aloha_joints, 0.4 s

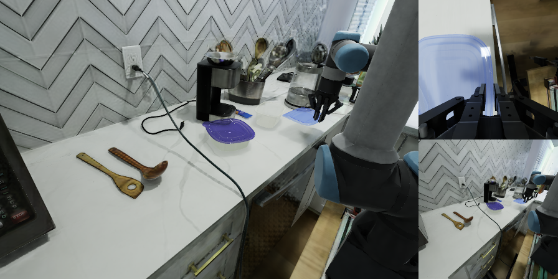R joints -241 -85 122 -128 -90 34, 334 -330 101, 0 0 -100, -100 9 0, 11. Camera 86 547 477, 58 -61 -54, -70 -71 5
[-4.210, -1.475, 2.136, -2.228, -1.571, 0.591, 0.13]

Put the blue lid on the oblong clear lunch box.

[-4.209, -1.506, 2.109, -2.177, -1.571, 0.592, 0.00]
